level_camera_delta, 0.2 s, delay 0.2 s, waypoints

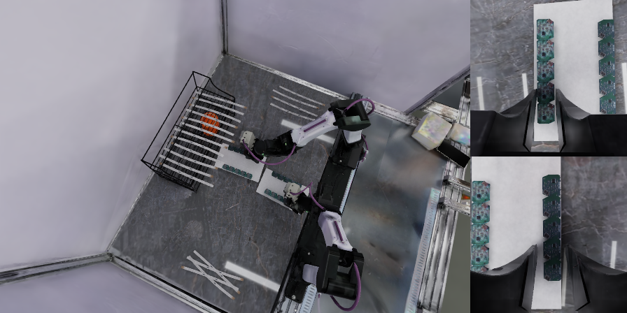R 68 1114 378, -71 66 24, 33 0 94, 38. L 231 1100 153, -67 66 34, 47 3 88, 23. Camera 1142, 1 95 31, 100 -1 0

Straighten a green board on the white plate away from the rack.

R506465509501499500501 L498516492504500499477
